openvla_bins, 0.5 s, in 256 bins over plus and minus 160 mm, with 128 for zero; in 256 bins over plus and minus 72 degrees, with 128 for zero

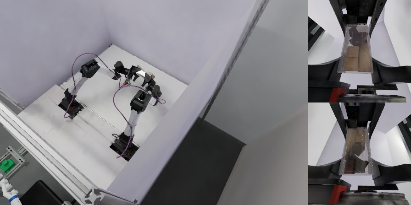R -55 -215 1438, -63 -70 34, -28 -21 -94, 79. L -108 -254 1462, 89 32 -33, 27 22 94, 80. Camera 1301, 0 -52 -85

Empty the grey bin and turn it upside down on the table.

137 165 151 117 122 132 205 137 166 152 117 121 131 207
